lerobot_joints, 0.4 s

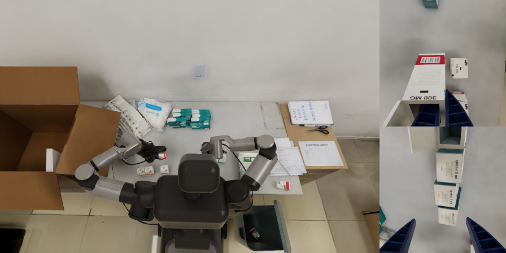R joints 91 -158 -89 -126 -65 54 93, 343 -71 172, 24 20 -95, -97 1 -24, 65. L joints -38 93 -36 -125 -79 -64 -46, 293 227 228, 4 -35 -94, -100 -8 -1, 6. Camera -138 -5 1429, 48 1 -88, 1 -100 -1
{"right_j1.pos": 90.5, "right_j2.pos": -158.3, "right_j3.pos": -88.6, "right_j4.pos": -125.6, "right_j5.pos": -64.5, "right_j6.pos": 54.5, "right_j7.pos": 92.7, "right_grip.pos": 64, "left_j1.pos": -37.8, "left_j2.pos": 93.2, "left_j3.pos": -36.4, "left_j4.pos": -125.5, "left_j5.pos": -79.2, "left_j6.pos": -64.3, "left_j7.pos": -45.8, "left_grip.pos": 5}

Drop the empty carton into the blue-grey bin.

{"right_j1.pos": 90.5, "right_j2.pos": -158.3, "right_j3.pos": -88.6, "right_j4.pos": -125.6, "right_j5.pos": -64.5, "right_j6.pos": 54.5, "right_j7.pos": 92.7, "right_grip.pos": 65, "left_j1.pos": -55.0, "left_j2.pos": 81.0, "left_j3.pos": -39.5, "left_j4.pos": -120.7, "left_j5.pos": -63.8, "left_j6.pos": -62.5, "left_j7.pos": -44.6, "left_grip.pos": 1}
